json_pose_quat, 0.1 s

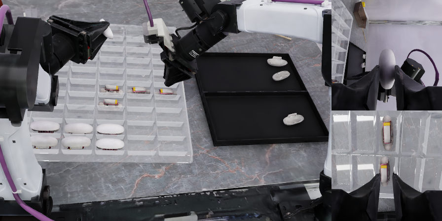R 348 12 71, 2 61 -79, 100 0 3, 20. L 387 172 181, 85 -52 -2, 2 0 100, 22. Camera -266 190 713, 61 -20 -77, -12 -98 16
{"right": {"position": [0.348, 0.012, 0.071], "rotation": [0.219, -0.665, -0.674, -0.236], "gripper": 0.020}, "left": {"position": [0.387, 0.172, 0.181], "rotation": [0.614, 0.621, 0.353, 0.337], "gripper": 0.022}}

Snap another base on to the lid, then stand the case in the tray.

{"right": {"position": [0.346, 0.009, 0.062], "rotation": [0.218, -0.677, -0.667, -0.221], "gripper": 0.019}, "left": {"rotation": [0.614, 0.620, 0.353, 0.337], "gripper": 0.000}}
